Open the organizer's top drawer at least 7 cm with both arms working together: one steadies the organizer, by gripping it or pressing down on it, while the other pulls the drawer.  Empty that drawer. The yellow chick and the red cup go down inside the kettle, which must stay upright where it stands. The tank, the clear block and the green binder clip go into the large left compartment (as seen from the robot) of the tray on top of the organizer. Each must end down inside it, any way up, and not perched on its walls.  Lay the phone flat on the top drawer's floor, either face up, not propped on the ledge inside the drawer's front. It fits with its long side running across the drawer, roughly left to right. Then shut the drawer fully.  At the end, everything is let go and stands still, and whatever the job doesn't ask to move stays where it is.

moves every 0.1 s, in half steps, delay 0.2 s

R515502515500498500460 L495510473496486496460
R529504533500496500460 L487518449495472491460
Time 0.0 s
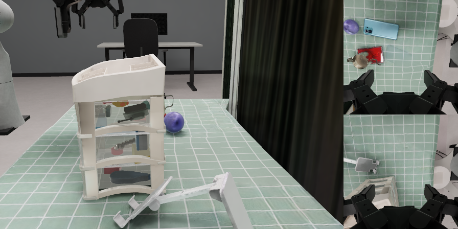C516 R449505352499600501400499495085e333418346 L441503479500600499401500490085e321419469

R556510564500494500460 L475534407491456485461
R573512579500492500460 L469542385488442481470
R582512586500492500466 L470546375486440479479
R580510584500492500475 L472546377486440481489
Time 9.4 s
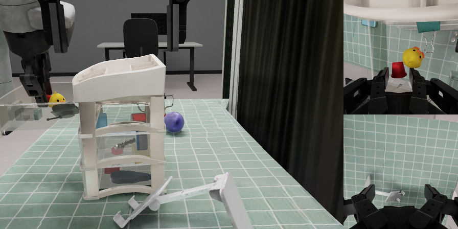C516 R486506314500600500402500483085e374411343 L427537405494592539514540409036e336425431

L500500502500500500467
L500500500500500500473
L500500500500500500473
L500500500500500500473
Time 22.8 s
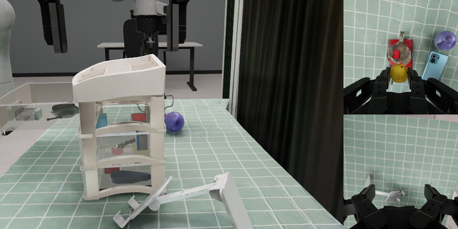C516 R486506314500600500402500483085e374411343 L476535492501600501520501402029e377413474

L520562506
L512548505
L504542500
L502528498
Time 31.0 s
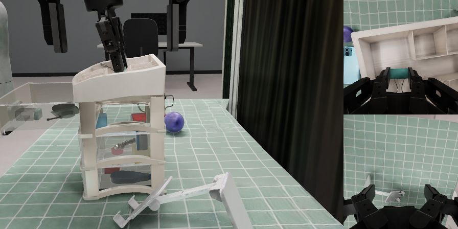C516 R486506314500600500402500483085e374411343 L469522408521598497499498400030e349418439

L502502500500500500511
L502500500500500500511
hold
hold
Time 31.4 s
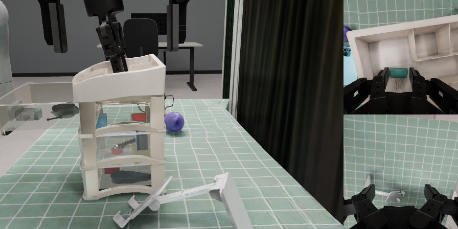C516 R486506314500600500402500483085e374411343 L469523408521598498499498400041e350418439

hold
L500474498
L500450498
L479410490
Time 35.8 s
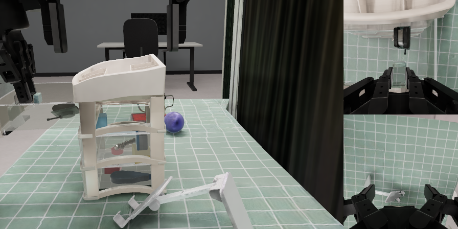C516 R486506314500600500402500483085e374411343 L431527383515599505516502401022e321431433

L568418567510468505490
L572424567510466505490
L577460574512462505490
L583490578514460505490
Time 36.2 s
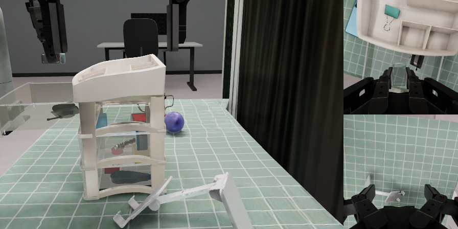C516 R486506314500600500402500483085e374411343 L444510396510599514540509409022e327431429

L574522565512466505490
L560530550508474505490
L528542523504486502490
L511548507
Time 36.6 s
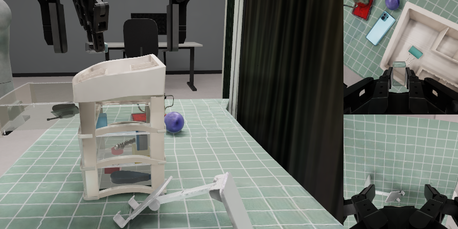C516 R486506314500600500402500483085e374411343 L459512411502597523561517423022e340430423

L502546498
L502542500
L504528502
L504520500
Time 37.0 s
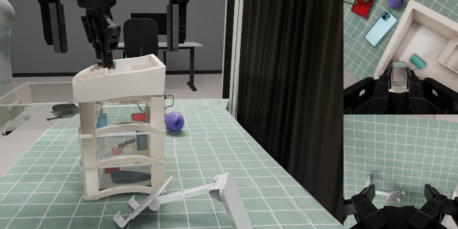C516 R486506314500600500402500483085e374411343 L460521412501597523562518424022e344431420

L502508498500500500514
L502502500500500500511
L504500500500500498511
hold
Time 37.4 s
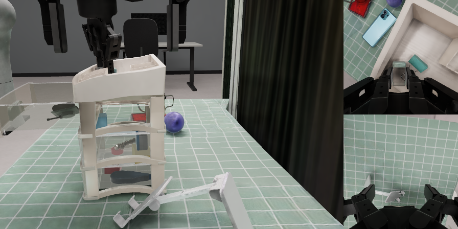C516 R486506314500600500402500483085e374411343 L460523412501597523562518424029e345432420

hold
hold
hold
L498478500
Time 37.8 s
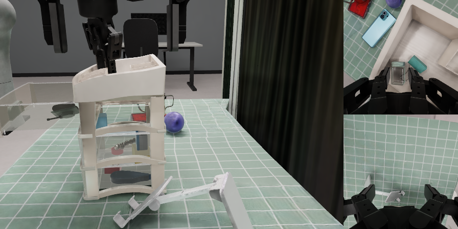C516 R486506314500600500402500483085e374411343 L460523412501597523562517424033e344431420

L498454500
L475444488483518490500
L454452476466534479500
L430482473455540472510
L432500475455540472510
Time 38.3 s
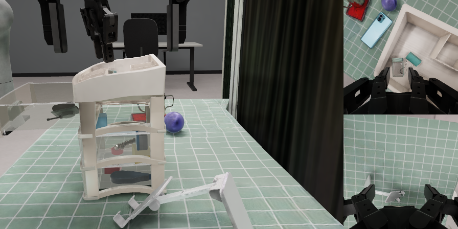C516 R486506314500600500402500483085e374411343 L457513408511599510553503415033e335430427

L445508471456540472507
L449512465456540474500
L464534452458538476500
L481552444460536478500
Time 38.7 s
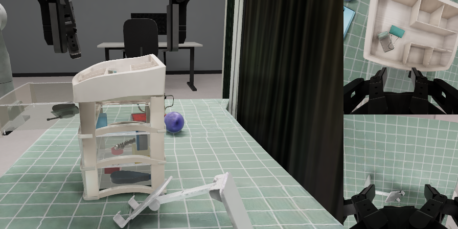C516 R486506314500600500402500483085e374411343 L444514401528592473522466409043e320426445

L502552456475522486500
L513532471487510493500
L508506483494504495500
L503500492
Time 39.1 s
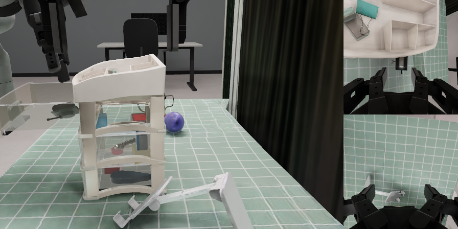C516 R486506314500600500402500483085e374411343 L442523392531581451502447415043e327419455

hold
hold
hold
L507518491
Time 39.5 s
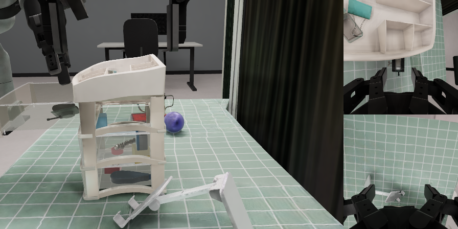C516 R486506314500600500402500483085e374411343 L442523391531580450501447415043e332417455

L514536479
L519546472
L521538474
L516530479
L512528481
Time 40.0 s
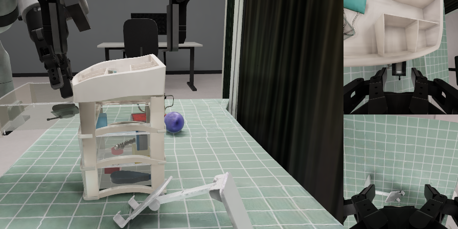C516 R486506314500600500402500483085e374411343 L445531387531581450501447415043e344414454

L509520485
L509512491
L504504496
hold
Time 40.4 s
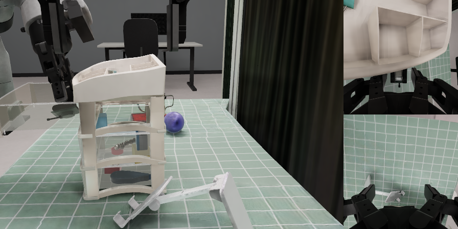C516 R486506314500600500402500483085e374411343 L447535384531580450501447415043e355413453

L500500498502500500460
L500500498502500500460
L500500498500500500461
L500502500500500500470
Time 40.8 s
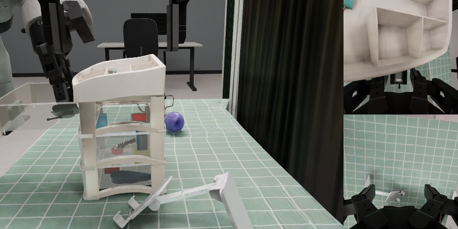C516 R486506314500600500402500483085e374411343 L447535384531581450501447415030e357413454

L500502500500500500471
L500502500500500502471
L500502500500502502471
L484486504504500502490
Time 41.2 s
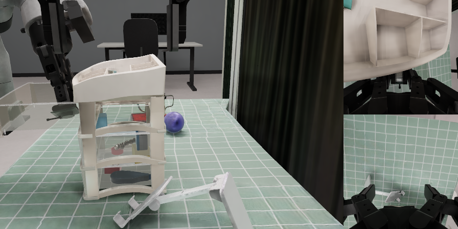C516 R486506314500600500402500483085e374411343 L447535384532581450501447415029e355413453

L469470511508498503490
L452446516514496501490
L451434513514496503490
L469412511510498503490
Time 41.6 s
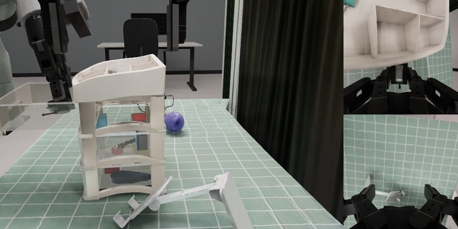C516 R486506314500600500402500483085e374411343 L442530385531584454502451413029e342416453

L487390509
L526394525508496505490
L554414541517494508490
L595456561525494508490
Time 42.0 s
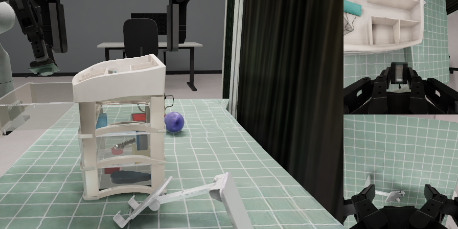C516 R486506314500600500402500483085e374411343 L439510388530586460505457410029e320423453

L606482564527494509490
L606504566527492511490
L604498564529492509490
L591496555526494506490
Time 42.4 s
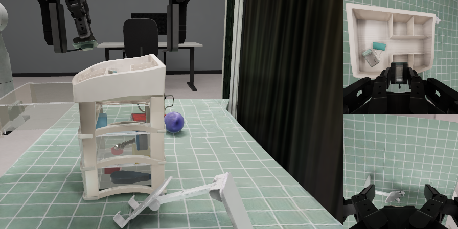C516 R486506314500600500402500483085e374411343 L460506403526594479512475404029e331421446

L580506546522494506490
L544528524514496503490
L521542510508498503490
L502546498
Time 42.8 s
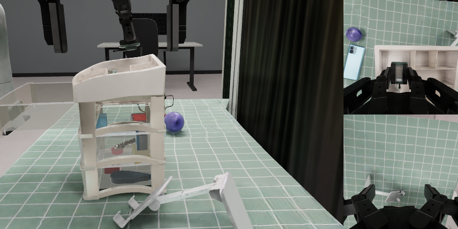C516 R486506314500600500402500483085e374411343 L476507414521598494516491402029e348417443

L502542500
L504526500
L504518500
L502504498500498498514
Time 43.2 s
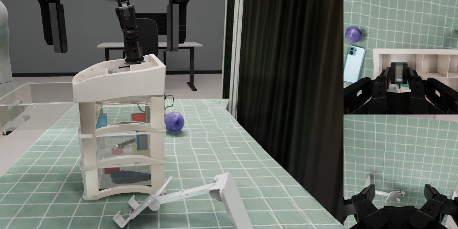C516 R486506314500600500402500483085e374411343 L476516413521598495516492402029e354416444

L502500500500498498510
L500498500500500498510
hold
hold
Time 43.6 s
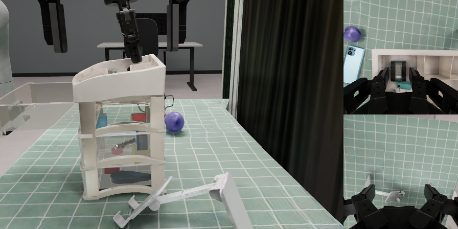C516 R486506314500600500402500483085e374411343 L476517413521598495517491402039e355416444

hold
hold
hold
hold
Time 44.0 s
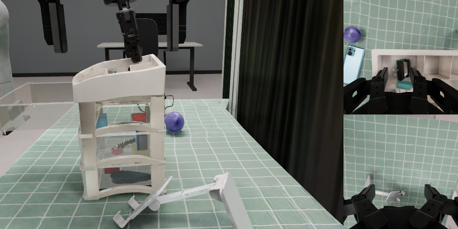C516 R486506314500600500402500483085e374411343 L476517413522597495517491402039e355416444

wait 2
L500476502
L498452504
L479428532501506506500
L458422560503510510500
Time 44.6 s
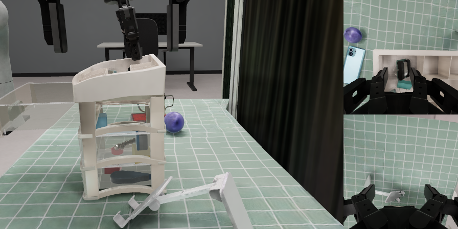C516 R486506314500600500402500483085e374411343 L477512414523597495517491402039e351417444

L445442591505512515540
L439464597505514515540
L443526587505512513540
L452564578503512510533
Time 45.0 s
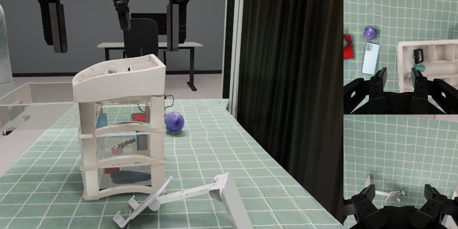C516 R486506314500600500402500483085e374411343 L466500430513599497508495400051e341418443

L462606557503510508525
L476610544501506506516
L480612536502506504507
L480612536502506504500
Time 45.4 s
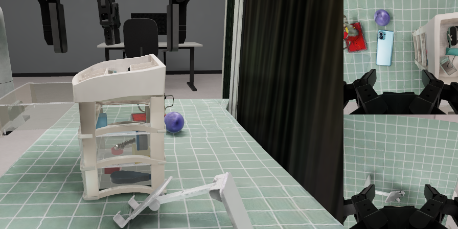C516 R486506314500600500402500483085e374411343 L457518444507600498502498400085e340418445

L480612540502506504500
L480614538501506506500
L484608537504506504500
L487600535504506504500
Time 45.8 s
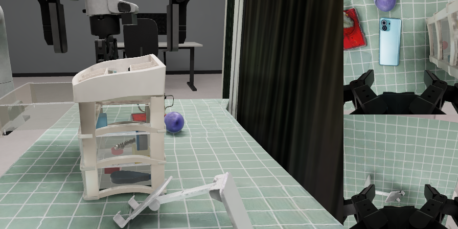C516 R486506314500600500402500483085e374411343 L452541451503600499497499400085e352415450

L492568523
L497542514
L502514504
L498506498
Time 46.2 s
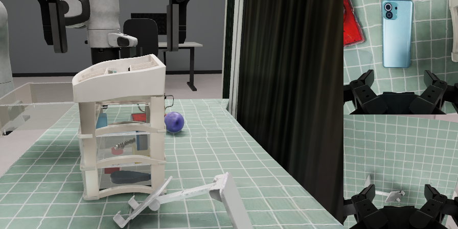C516 R486506314500600500402500483085e374411343 L450556457501600500495500400085e366413458

hold
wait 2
L504520500500502502500
L508538503
L514558503
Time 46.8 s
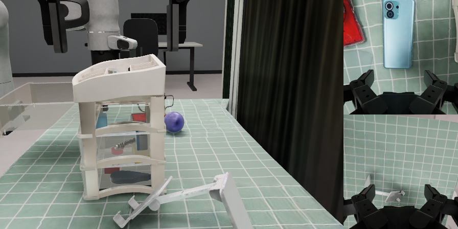C516 R486506314500600500402500483085e374411343 L449558457500600501494501400085e371413463

L516564506
L512558503e586532607
L506554501e574532571
L502542500
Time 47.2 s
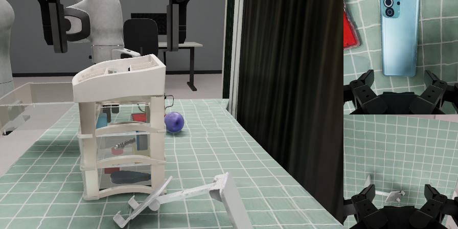C516 R486506314500600500402500483085e374411343 L451568458500600500494500400085e384416477

L506526501
L506514501
L500514498
L502508502
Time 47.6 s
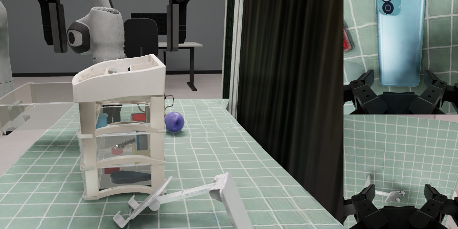C516 R486506314500600500402500483085e374411343 L451575458500600500494500400085e393420485

L502502502
L502502498500502500460
L500502498500502500460
L502502500500500500460
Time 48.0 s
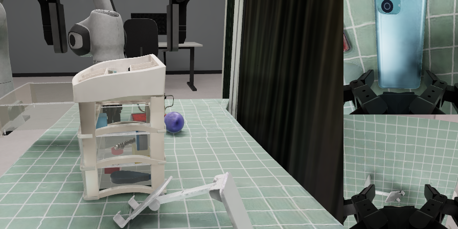C516 R486506314500600500402500483085e374411343 L451576458500600500493500400081e395421485

L502502500500500500460
L500502500500500500460
L500502500500500500460
L500478500500500500460
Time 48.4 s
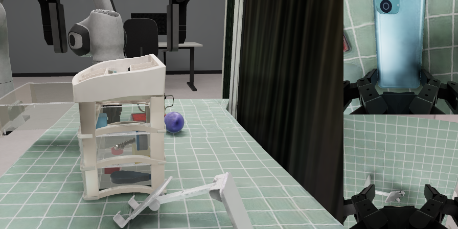C516 R486506314500600500402500483085e374411343 L451576458500600500493500400071e394420485

L500454500
L498422504
L492410503
L482390494502506502490e332476299
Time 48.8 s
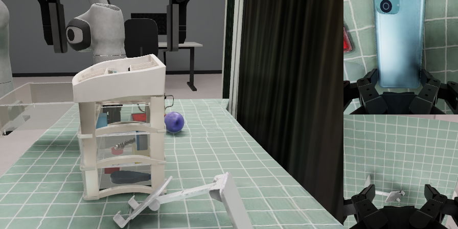C516 R486506314500600500402500483085e374411343 L452568458501600500494500400071e386417478

L475366490502510502490e298500300
L470336479500514500490e270522321
L467318465496516498490e268542365
L465326463494516499490e307552421
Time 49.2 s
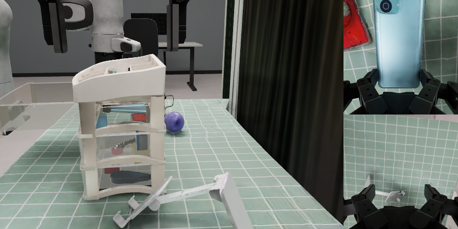C516 R486506314500600500402500483085e374411343 L449551460498600505490505401071e361415455

L467358483498512504490
L473388493501514506490
L473386483504520504490
L461392450510534505490
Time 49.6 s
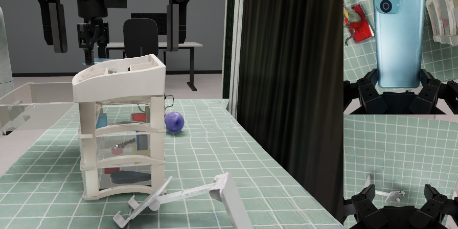C516 R486506314500600500402500483085e374411343 L443519455498600504479503402071e328424441

L450412431513548507490
L456454417515554509490
L464478418515554509490
L466498414517556510490
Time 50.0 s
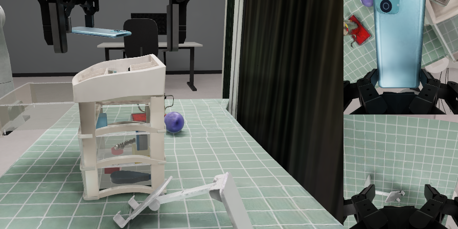C516 R486506314500600500402500483085e374411343 L434501441497599513447509416071e318428443

L470502411515556509490
L479512406515556509490
L489522405515556509490
L505538406515552509490
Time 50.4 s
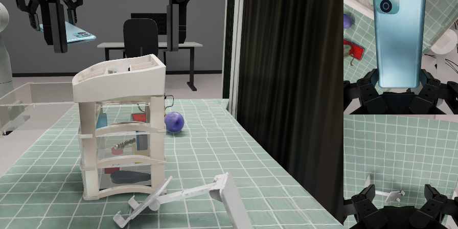C516 R486506314500600500402500483085e374411343 L427502422498597526416513447071e318426447

L515546411513548507490
L518538437510532505490
L518524462506518503490e551482493
L511506489502508502490
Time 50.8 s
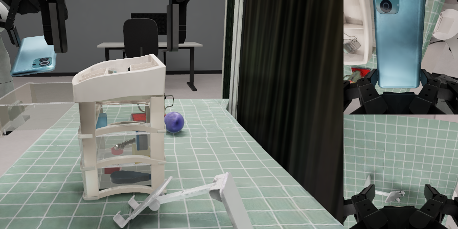C516 R486506314500600500402500483085e374411343 L428511404504594534403511480071e327421447

L505502494
hold
hold
hold
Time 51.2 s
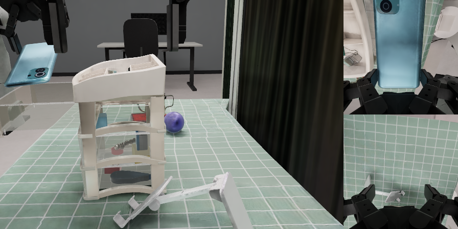C516 R486506314500600500402500483085e374411343 L429512402504594535402510483071e333419447

L502518500
L504540500500500504490
L506556501
L508554499499498506490
L508542499
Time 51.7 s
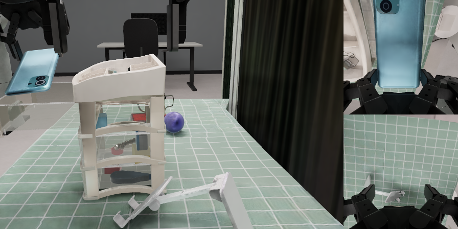C516 R486506314500600500402500483085e374411343 L429519403502594535402508484071e335419446

L504538496
L504534498
L502532500
L502518498500500500514
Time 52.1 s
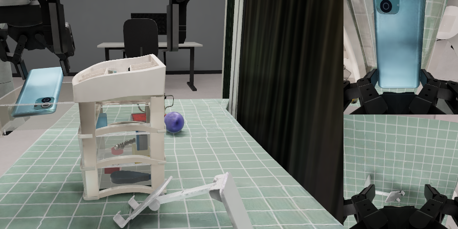C516 R486506314500600500402500483085e374411343 L430527403501594535402507483071e341417445

L502504498500500500508
L502498498500500500508
hold
hold
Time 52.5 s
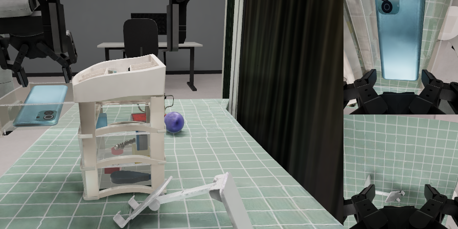C516 R486506314500600500402500483085e374411343 L431529402501594535402507484079e343417445

hold
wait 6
L498474500
L496448498498498498500
L479452486491470491500
